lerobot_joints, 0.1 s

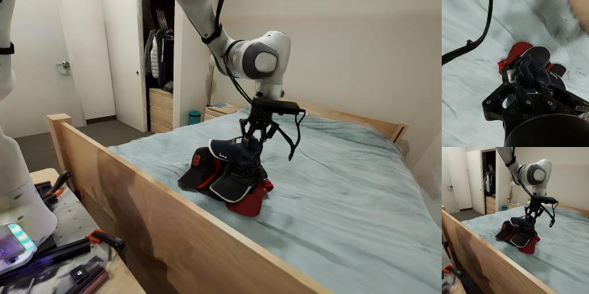R joints -27 23 4 -103 -2 127 -65, 594 -265 233, 1 -1 -100, -69 72 -2, 43. Camera 30 -496 482, 76 50 -42, 60 -79 14
{"j1.pos": -27.2, "j2.pos": 23.4, "j3.pos": 3.7, "j4.pos": -103.1, "j5.pos": -2.1, "j6.pos": 127.2, "j7.pos": -64.9, "grip.pos": 49}

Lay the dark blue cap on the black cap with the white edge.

{"j1.pos": -27.4, "j2.pos": 27.7, "j3.pos": 3.4, "j4.pos": -99.8, "j5.pos": -2.4, "j6.pos": 129.1, "j7.pos": -65.7, "grip.pos": 4}
